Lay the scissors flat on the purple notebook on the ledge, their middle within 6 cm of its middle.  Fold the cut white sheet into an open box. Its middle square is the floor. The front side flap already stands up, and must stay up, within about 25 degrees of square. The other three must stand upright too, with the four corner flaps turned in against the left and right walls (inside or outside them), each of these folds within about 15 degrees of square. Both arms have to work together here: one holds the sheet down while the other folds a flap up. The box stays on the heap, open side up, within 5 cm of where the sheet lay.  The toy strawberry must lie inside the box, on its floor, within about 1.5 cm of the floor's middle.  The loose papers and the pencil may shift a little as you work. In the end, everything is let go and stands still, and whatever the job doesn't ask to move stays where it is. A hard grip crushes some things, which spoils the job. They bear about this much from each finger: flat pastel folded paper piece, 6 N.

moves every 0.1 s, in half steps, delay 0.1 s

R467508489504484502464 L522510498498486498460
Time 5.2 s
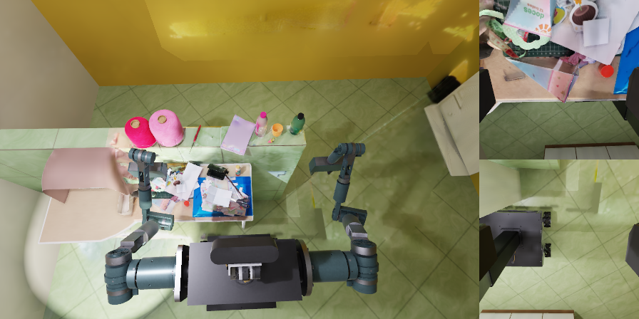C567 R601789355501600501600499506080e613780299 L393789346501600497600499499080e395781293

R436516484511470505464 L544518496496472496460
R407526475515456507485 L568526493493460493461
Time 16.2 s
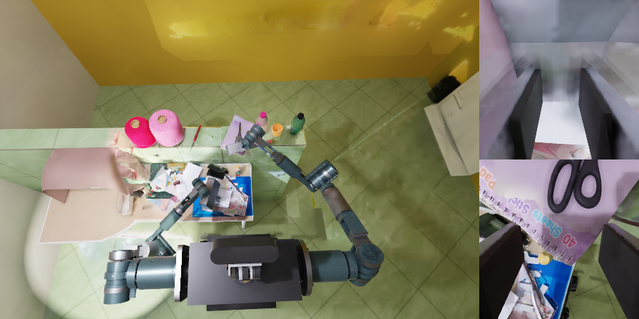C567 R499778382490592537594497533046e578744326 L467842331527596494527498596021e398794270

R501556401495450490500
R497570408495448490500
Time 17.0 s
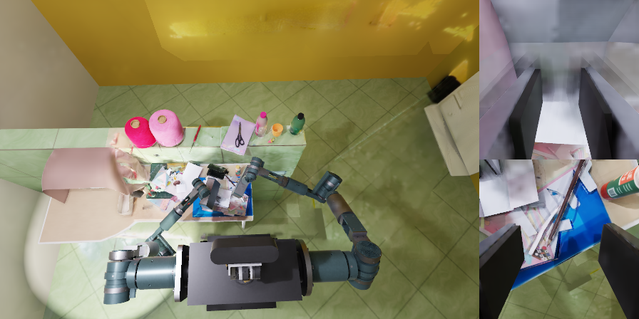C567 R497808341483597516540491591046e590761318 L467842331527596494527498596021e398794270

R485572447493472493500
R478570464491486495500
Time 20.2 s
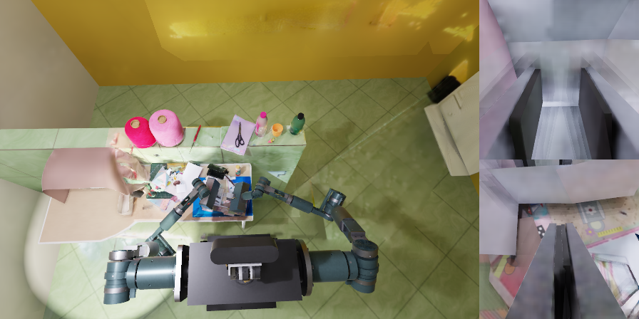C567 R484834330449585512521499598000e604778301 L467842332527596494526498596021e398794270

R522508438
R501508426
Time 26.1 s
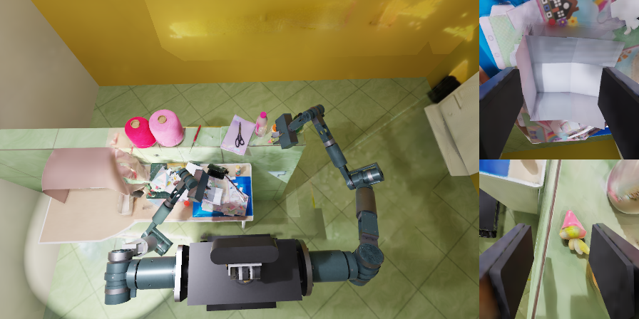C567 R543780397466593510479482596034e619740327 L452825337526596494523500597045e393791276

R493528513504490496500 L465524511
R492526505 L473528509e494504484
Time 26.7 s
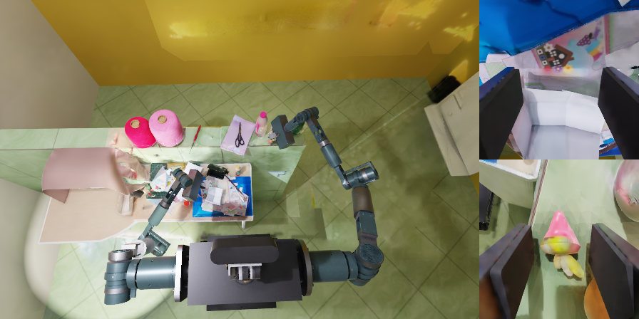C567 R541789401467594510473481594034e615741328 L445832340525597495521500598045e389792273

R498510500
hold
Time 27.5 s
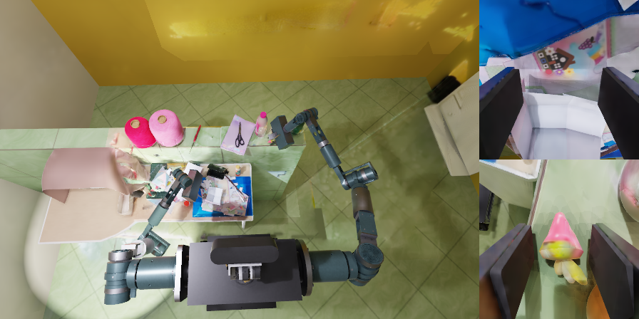C567 R541790401467594510473481594034e615742327 L444832340525597495521500598045e389792273

R500500500502500500485
R500500500500500500494
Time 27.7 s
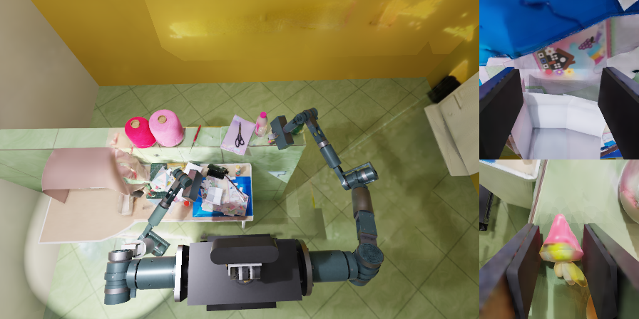C567 R541790401467594511473480594024e615742327 L444832340525597495521500598045e389792273

R500498498
R502484496
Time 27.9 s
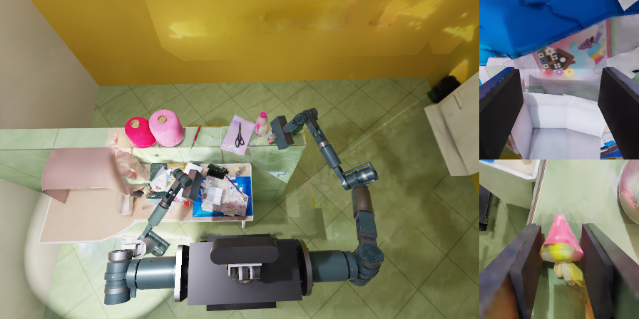C567 R540790401467594511473480594023e615742327 L444832340525597495521500598045e389792273

R503472492
R497464468494512503507
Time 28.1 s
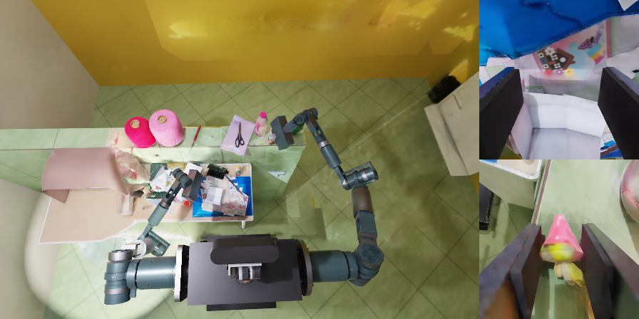C567 R541789400468594510472480594023e615742327 L444832340525597495521500598045e389792273

R491462447490522505500
R474476422487530507500
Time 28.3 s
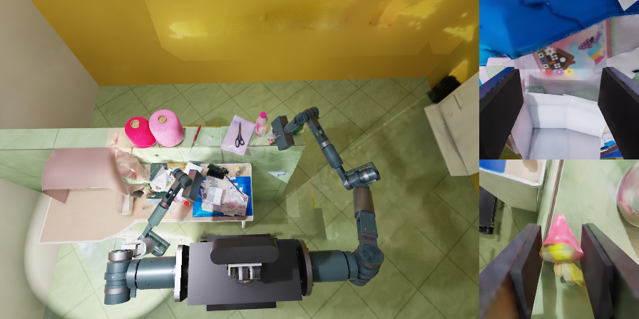C567 R540784396467594509479483596023e617742327 L444832340525597495521500598045e389792273

R463490403483538508500
R448514402486530501500
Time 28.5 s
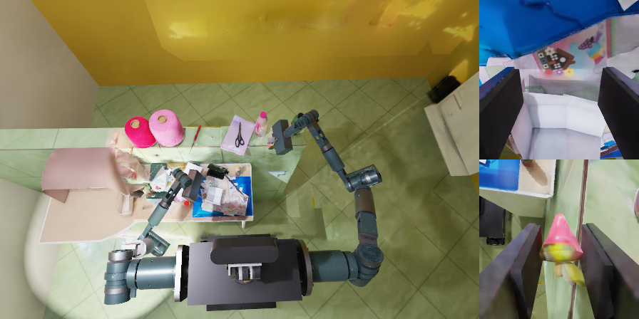C567 R537782387466593509493488599023e619744325 L444832340525597495521500598045e389792273

R437532408490520497500e468548483
R427542409493514495500e452550484
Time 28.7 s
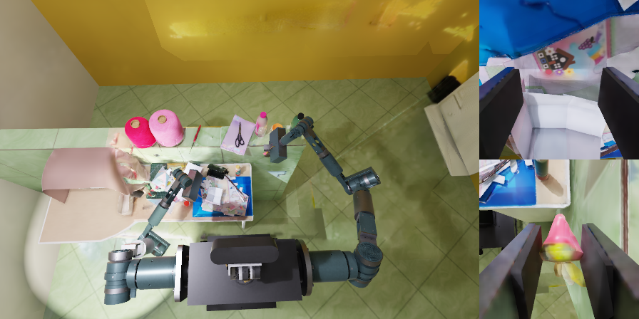C567 R531784376467594508503493600023e618749323 L444832340525597495521500598045e389792273

R423546413495510492500
R423548413495508490500
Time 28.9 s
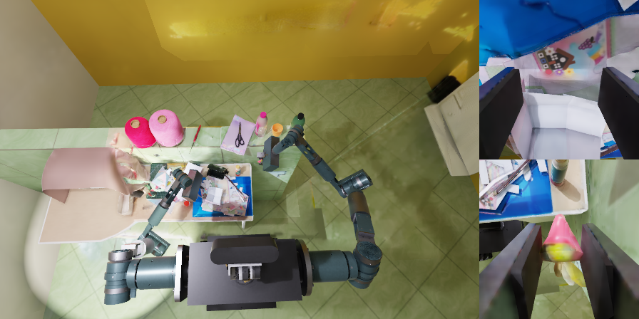C567 R524788367470595507509495600023e613754322 L444832340525597495521500598045e389792273

R421550411495508492500
R421548411493508493500
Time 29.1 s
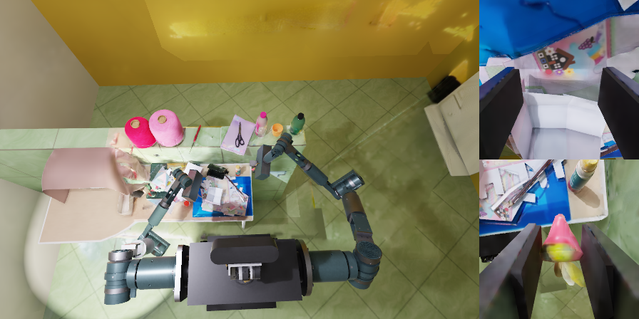C567 R518792360473596507511496599023e608756321 L444832340525597495521500598045e389792273

R423548413493510493500
R422548417495508492500
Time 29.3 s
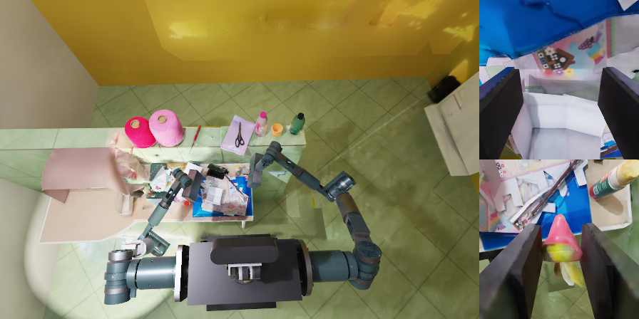C567 R508799349476597506516498599023e600760319 L444832340525597495521500598045e389792273

R424548425495506492500
R424552443497504494500e423526469
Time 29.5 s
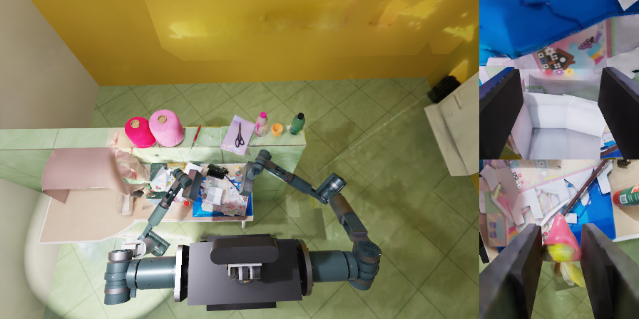C567 R500804341479598505519499598023e592763317 L444832340525597495521500598045e389792273

R426554461498502496500e427520469
R427554471498500496500
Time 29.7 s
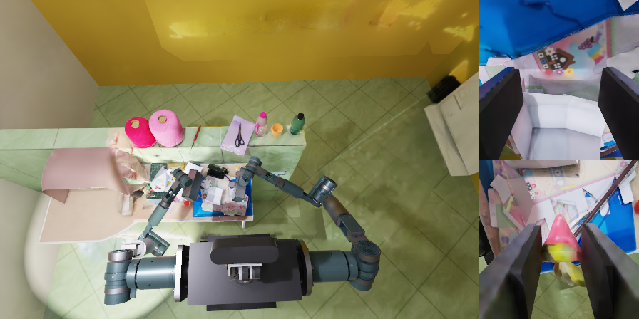C567 R492810336482598505521499598023e584765314 L444832340525597495521500598045e389792273

R428554479
R438546484498500496500
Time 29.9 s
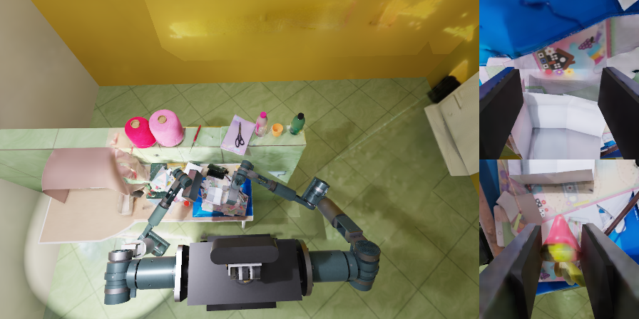C567 R484816334483598504521499598023e577766311 L444832340525597495521500598045e389792273

R450538485
R473518491
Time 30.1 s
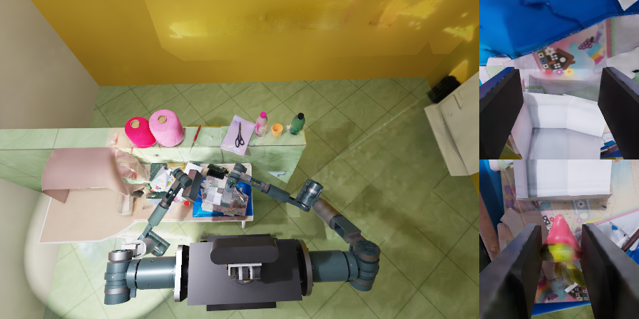C567 R478821332484599504521500598023e571765309 L444832340525597495521500598045e389792273

R493504495
hold
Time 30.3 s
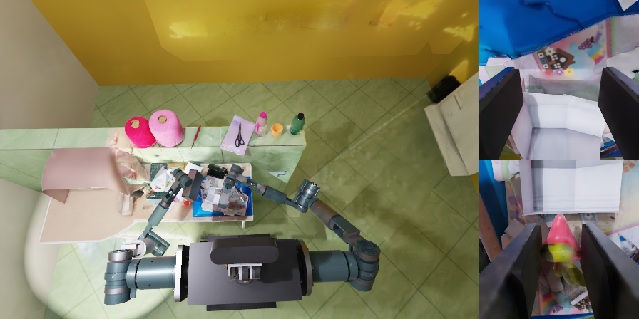C567 R476822331484599503521500598023e569765308 L444832340525597495521500598045e389792273

hold
R482504504
R465510507500498504500
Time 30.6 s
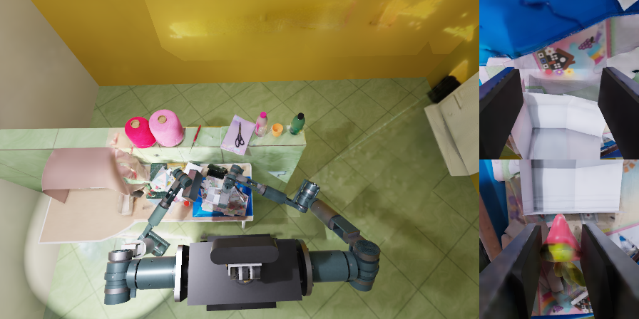C567 R475822331485599503521500598023e568765308 L444832340525597495521500598045e389792273

R454514506501498506500
R455520508500498504500
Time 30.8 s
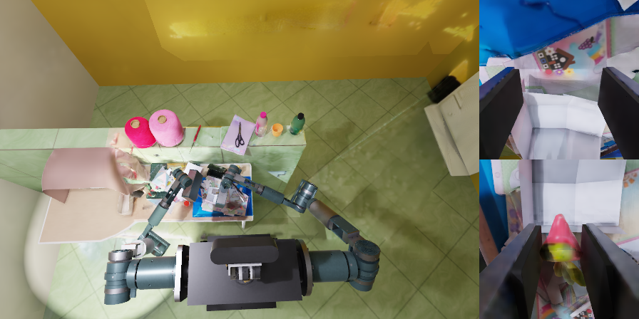C567 R472823332483599503520500598023e566764308 L444832340525597495521500598045e389792273

R466532505
R482542502
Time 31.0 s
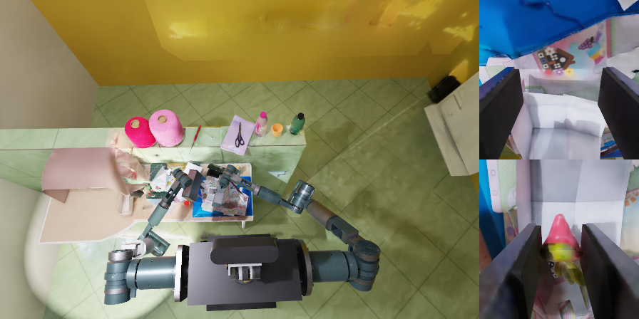C567 R467826333481598504520500598023e562763307 L444832340525597495521500598045e389792273

R494546497
R502546496
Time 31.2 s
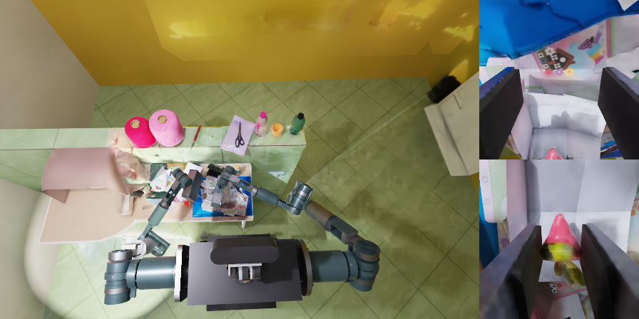C567 R465831334481598504520500598023e560763305 L444832340525597495521500598045e389792273

R504542498
R504536498
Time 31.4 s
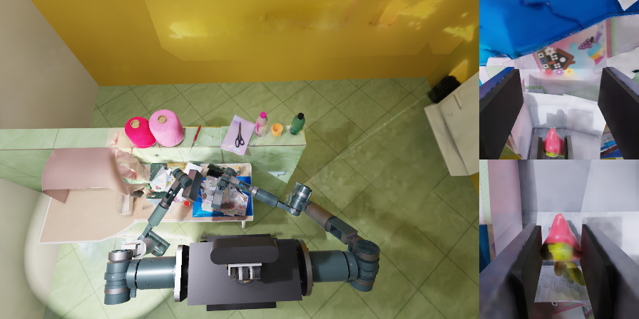C567 R465835334481598504520500598023e560764304 L444832340525597495521500598045e389792273

R502524498
R502514500e503496506
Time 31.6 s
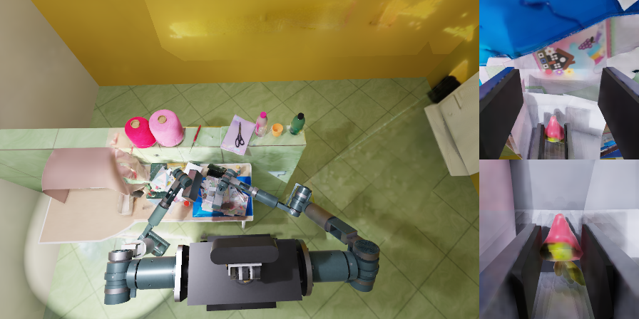C567 R466839334481598503520500598023e560765304 L444832340525597495521500598045e389792273

R500506500e505496508
hold
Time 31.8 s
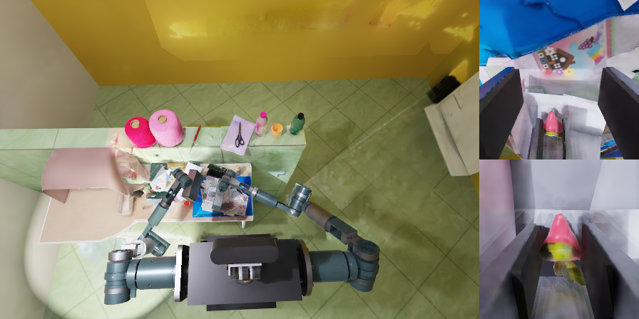C567 R466840333481598503519501598023e561765304 L444832340525597495521500598045e389792273

hold
hold
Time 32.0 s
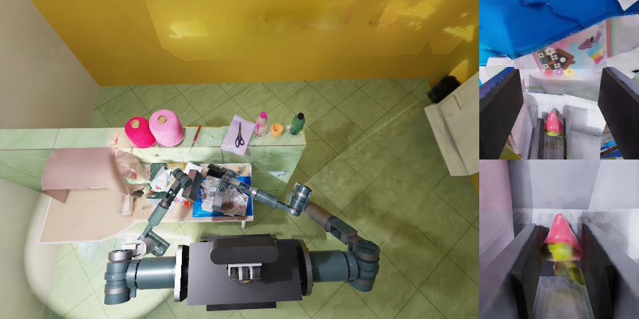C567 R466840333481598503519501598023e561765304 L444832340525597495521500598045e389792273

hold
R500500500500500500514
hold
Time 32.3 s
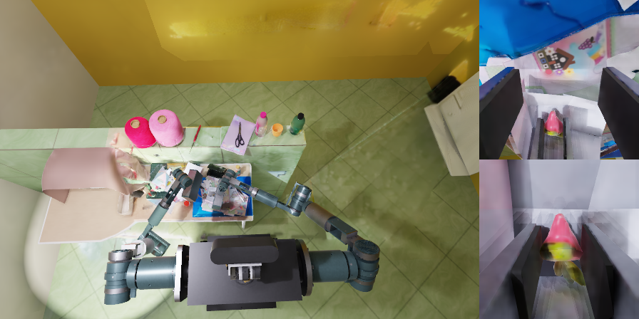C567 R466840333481598503520501598027e561765304 L444832340525597495521500598045e389792273

R500500500500500500495
R500500500500500500490
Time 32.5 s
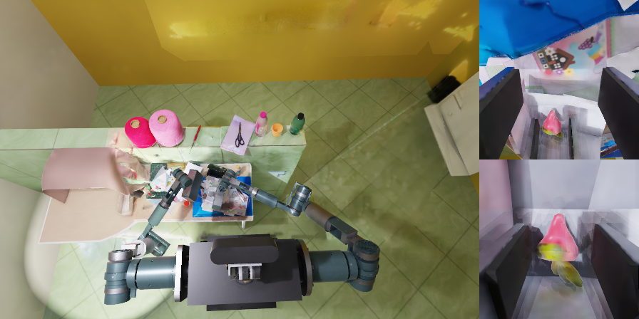C567 R466840333481598503520501598033e561765304 L444832340525597495521500598045e389792273

hold
hold
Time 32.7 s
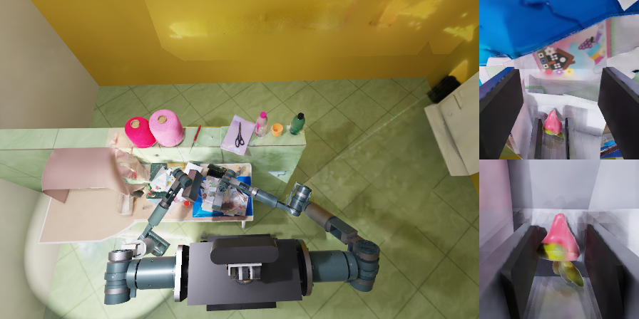C567 R466840333481598503520501598028e561765304 L444832340525597495521500598045e389792273

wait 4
R498500496
R495498494
R495502492500502500500
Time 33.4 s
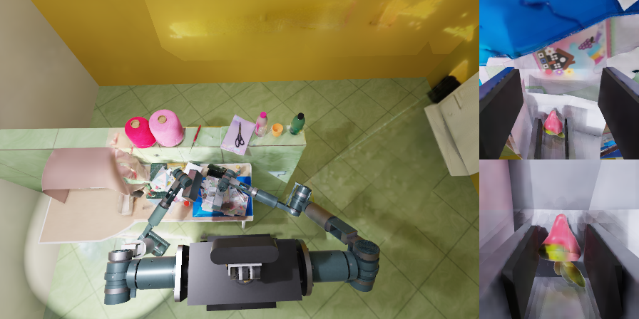C567 R465840333481598503520500598027e560765304 L444832340525597495521500598045e389792273

R495508492
R497514494
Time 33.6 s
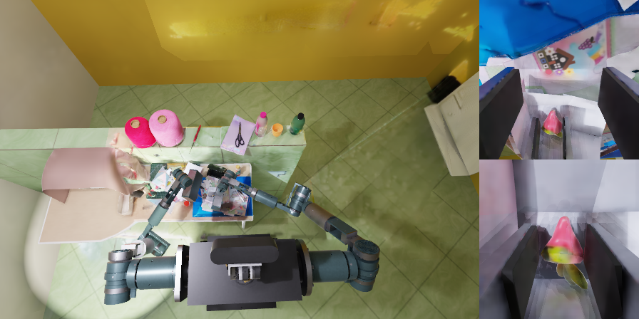C567 R465841332481598504520500598027e560765304 L444832340525597495521500598045e389792273

R500516498
R502510500
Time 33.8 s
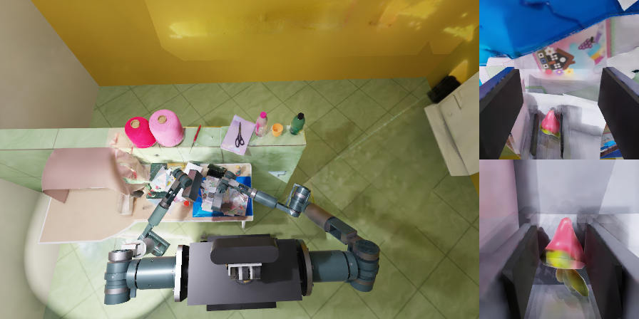C567 R464842332481598504521500598027e560765303 L444832340525597495521500598045e389792273

hold
hold
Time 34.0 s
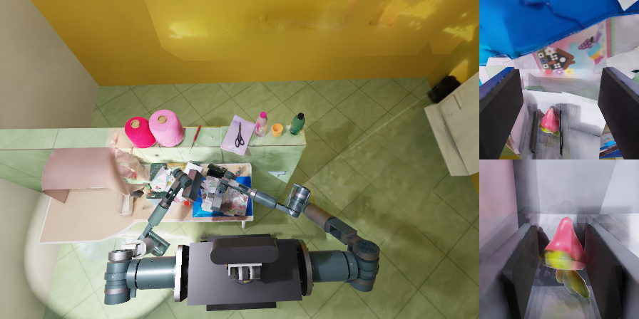C567 R464842332481598504521500598027e559765303 L444832340525597495521500598045e389792273

hold
L510520503500500500460
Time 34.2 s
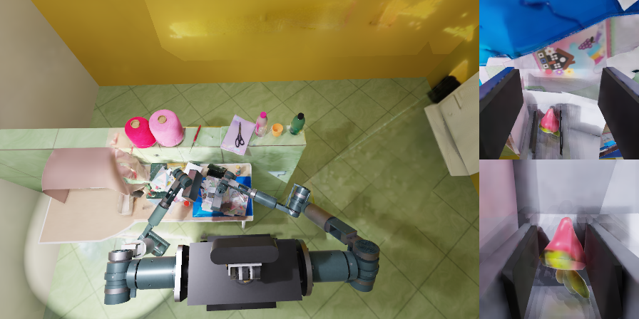C567 R464842332481598504521500598027e559765303 L444832340525597495521500598045e389792273

L523540506500500500460
L520542502500502500477
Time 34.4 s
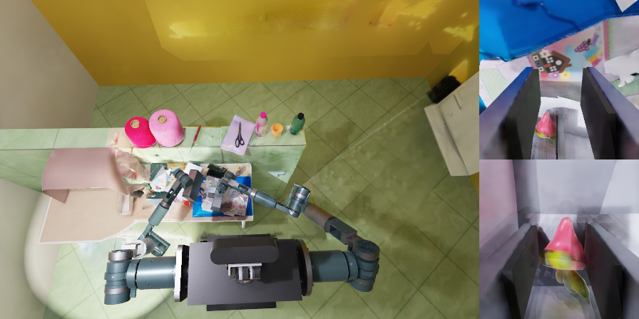C567 R464842332481598504521500598027e559765303 L445835341525597495521500598015e389792273

L516536498500502500494
L514522497
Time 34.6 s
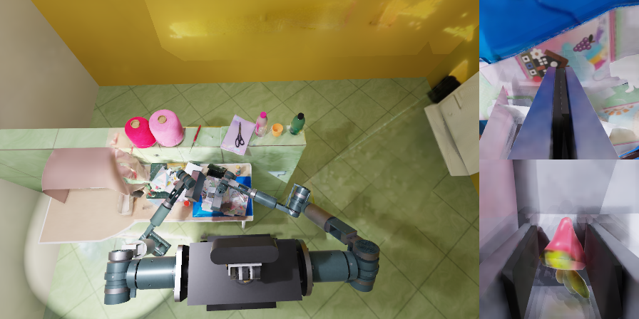C567 R464842332481598504521500598027e559765303 L447839341525597495521500598000e390792272

L514510497
L514498495497500492500
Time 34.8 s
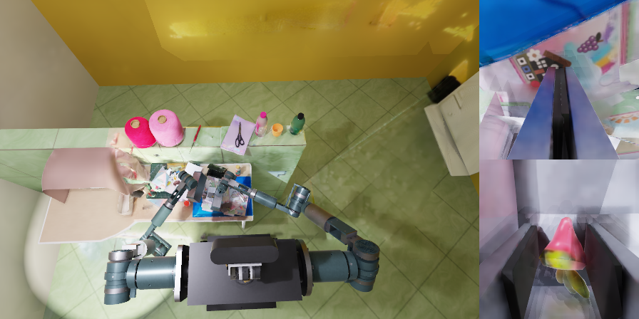C567 R464842332481598504521500598027e559765303 L449841340525597495522500598000e391792272

L515488492496500484500
L517482492496500476500
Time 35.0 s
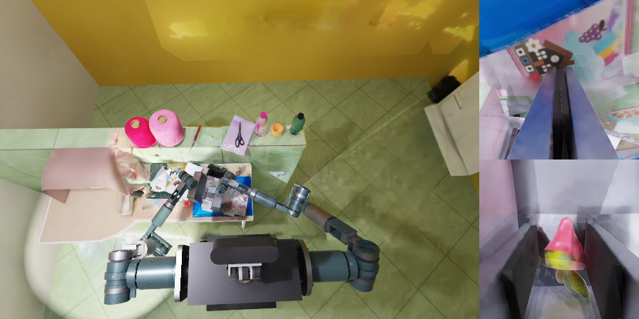C567 R464842332481598504521500598027e559765303 L450841340528596494522500598000e391793271

L521478490493500471500
L523484488493500469500e514508477
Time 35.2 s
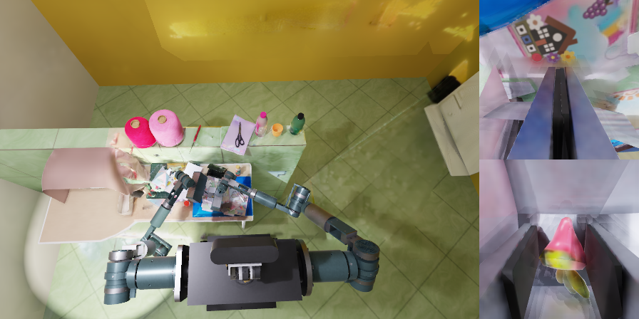C567 R464842332481598504521500598027e559765303 L453839339538592492522500598000e391793270

L523490488493500469500e516510474
L513496493494498482500
